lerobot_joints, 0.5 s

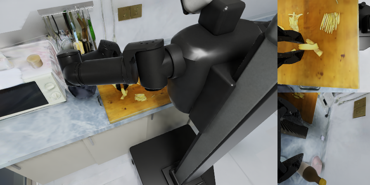R joints 18 -7 -29 -153 18 71 59, 380 -348 215, 79 19 -58, 24 -97 1, 92. L joints -70 58 -94 -101 -38 -38 -62, 359 235 37, -1 0 -100, 2 100 0, 20. Camera -333 410 865, 58 -24 -77, -38 -92 0
{"right_j1.pos": 17.9, "right_j2.pos": -7.3, "right_j3.pos": -28.6, "right_j4.pos": -153.1, "right_j5.pos": 18.0, "right_j6.pos": 71.0, "right_j7.pos": 59.0, "right_grip.pos": 100, "left_j1.pos": -69.7, "left_j2.pos": 58.2, "left_j3.pos": -94.0, "left_j4.pos": -101.0, "left_j5.pos": -38.2, "left_j6.pos": -38.5, "left_j7.pos": -61.9, "left_grip.pos": 22}

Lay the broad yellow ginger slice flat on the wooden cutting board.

{"right_j1.pos": 17.9, "right_j2.pos": -7.3, "right_j3.pos": -28.6, "right_j4.pos": -153.1, "right_j5.pos": 18.0, "right_j6.pos": 71.0, "right_j7.pos": 59.0, "right_grip.pos": 100, "left_j1.pos": -71.4, "left_j2.pos": 61.9, "left_j3.pos": -93.0, "left_j4.pos": -106.3, "left_j5.pos": -35.1, "left_j6.pos": -38.4, "left_j7.pos": -65.3, "left_grip.pos": 14}
